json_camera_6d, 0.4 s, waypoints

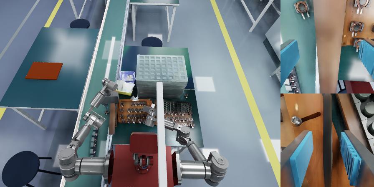R 99 140 1443, 6 0 100, 94 33 -5, 30. L -236 112 1315, 0 64 77, 100 -5 5, 67. Camera 1342, 1 -53 -85
{"right": {"position": [0.099, 0.140, 1.443], "rotation": [0.327, -0.945, -0.022, 0.943, 0.328, -0.053], "gripper": 0.030}, "left": {"position": [-0.236, 0.112, 1.315], "rotation": [-0.071, -0.769, 0.636, 0.997, -0.055, 0.046], "gripper": 0.067}}

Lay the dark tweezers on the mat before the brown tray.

{"right": {"position": [0.099, 0.138, 1.440], "rotation": [0.322, -0.947, -0.021, 0.945, 0.322, -0.052], "gripper": 0.000}, "left": {"position": [-0.236, 0.112, 1.315], "rotation": [-0.065, -0.766, 0.639, 0.998, -0.049, 0.043], "gripper": 0.065}}
